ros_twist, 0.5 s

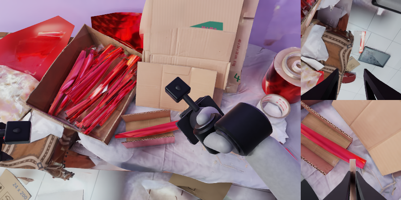R 462 -22 130, 36 33 -87, 71 -70 3, 7. L 336 396 202, 0 0 -100, -97 -24 0, 35. Camera 260 3 664, 42 13 -90, 8 -99 -10

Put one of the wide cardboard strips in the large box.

right_twist: {linear: {x: 0.004, y: 0.117, z: -0.003}, angular: {x: 0.02, y: -0.07, z: 0.10}}
right_gripper: {position: 0.000}
left_twist: {linear: {x: 0.000, y: 0.000, z: 0.000}, angular: {x: 0.00, y: 0.00, z: 0.00}}
left_gripper: {position: 0.036}
